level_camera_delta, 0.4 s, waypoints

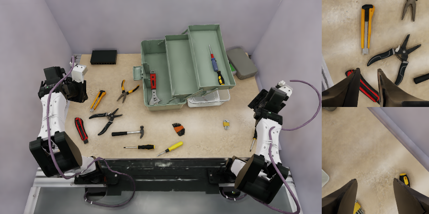R 472 804 446, 45 61 66, 76 12 -64, 53. L -366 788 495, 16 77 61, 97 0 -26, 28. Camera 972, 0 88 48, 100 0 0

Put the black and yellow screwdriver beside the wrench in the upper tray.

R529568459484500500501 L500500500500500500501
